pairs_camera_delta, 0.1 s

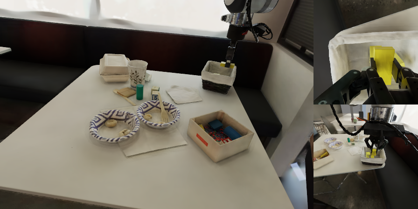R 330 -188 862, -6 85 53, -43 45 -78, 29. Camera 397, 6 -84 -53

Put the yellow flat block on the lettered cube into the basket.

position x=-3 y=+22 z=+26 rotation rx=+2.4 ry=-3.9 rz=-2.0 grip=-28
